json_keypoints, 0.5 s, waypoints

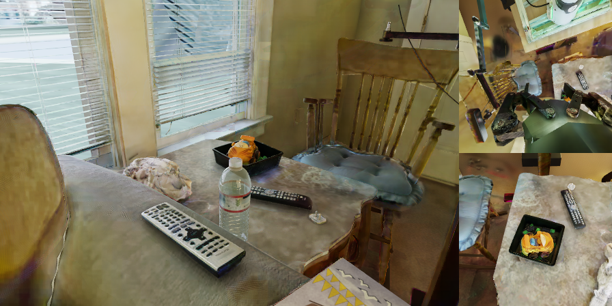R 287 -168 520, -12 -16 -98, 29 94 -19, 88. Camera 222 786 449, 50 -77 -40, -83 -55 2
{"arm": {"points": [301.4, -148.0, 637.5, 270.6, -218.1, 530.5, 302.4, -117.1, 509.6]}}

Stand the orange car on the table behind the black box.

{"arm": {"points": [432.8, -53.0, 507.0, 399.6, -125.5, 402.4, 468.0, -45.0, 380.5]}}
